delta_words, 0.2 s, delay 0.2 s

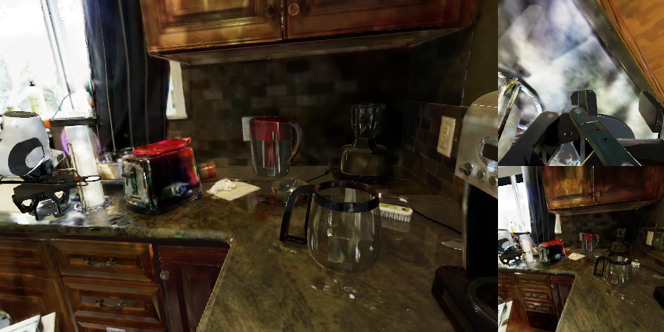R -667 343 775, -25 93 27, -72 0 -69, 55. Camera 371, -2 28 96, 100 6 0

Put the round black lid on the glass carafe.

R right 3 away 8 ccw 1
